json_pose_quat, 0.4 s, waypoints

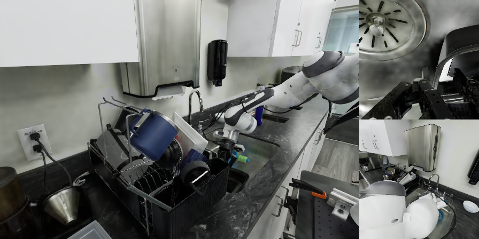R 524 -201 -102, -3 66 -75, -97 16 17, 38. Camera 241 564 472, 54 -77 -34, -82 -57 -1
{"arm": {"position": [0.524, -0.201, -0.102], "rotation": [0.208, -0.586, 0.731, 0.282], "gripper": 0.038}}

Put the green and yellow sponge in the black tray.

{"arm": {"position": [0.518, -0.225, -0.020], "rotation": [0.202, -0.567, 0.750, 0.274], "gripper": 0.039}}
